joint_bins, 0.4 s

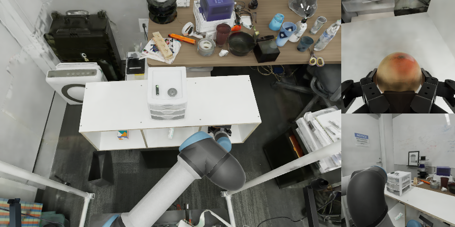R joints -226 -11 82 -197 -66 -29, 692 -383 39, 66 -11 -74, -15 -99 0, 68. Camera 158 -86 1303, 45 0 -89, -1 -100 0

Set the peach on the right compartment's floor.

128 129 127 128 128 128 255
